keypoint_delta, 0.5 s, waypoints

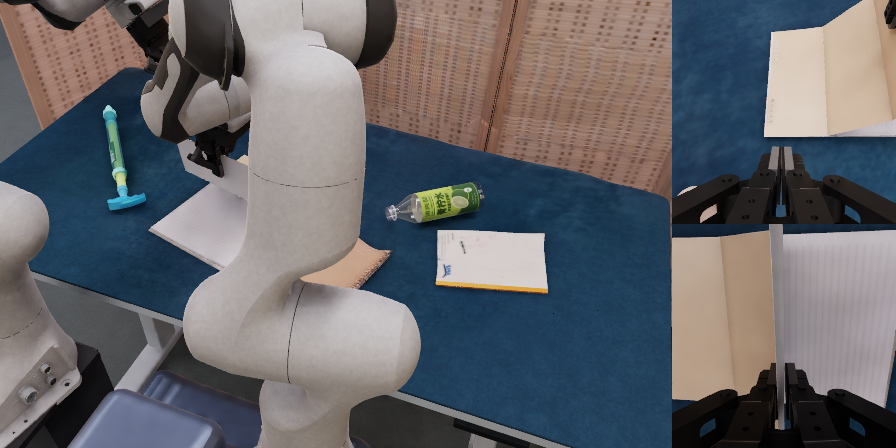R -225 745 980, -1 99 16, -57 12 -82, 4. L -311 676 1189, 54 82 -20, -55 15 -82, 1. Camera 884, 0 67 74, 100 0 0

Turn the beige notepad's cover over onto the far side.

R505489489498502491503501498 L485492546513491496508492488
